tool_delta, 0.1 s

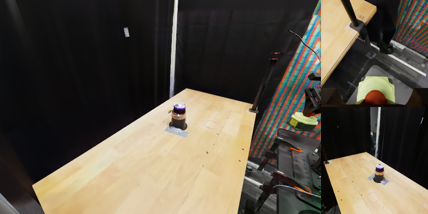R 718 323 532, 0 83 55, 100 5 -7, 36. Camera 467, 0 49 87, 100 -1 0

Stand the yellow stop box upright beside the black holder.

R528465495503510489464
